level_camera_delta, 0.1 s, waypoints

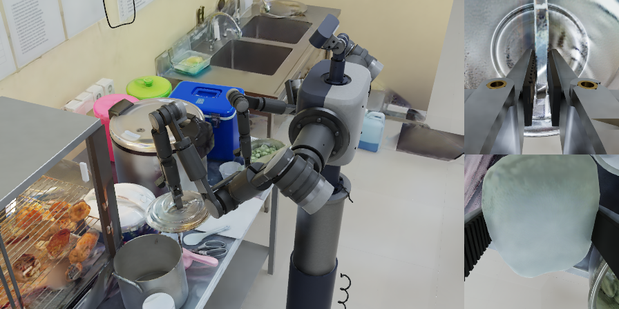R 70 1336 1822, 10 99 6, -5 -5 100, 65. L -179 1138 1376, 13 99 5, -44 1 90, 9. Camera 1426, 0 56 83, 100 0 0

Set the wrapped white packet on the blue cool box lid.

R473342539505500496460 L592538635500503500491
